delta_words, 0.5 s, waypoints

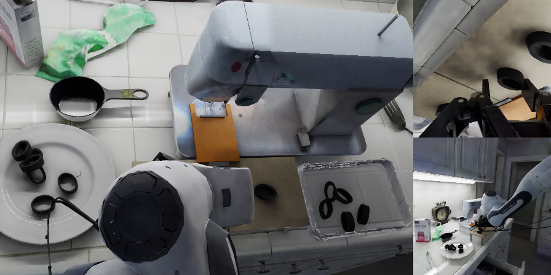R 144 619 224, 34 85 40, -77 1 64, 44. Camera 709, 22 87 44, 97 -25 0

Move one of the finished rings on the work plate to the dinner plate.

R up 3 tipaway 0 close 1
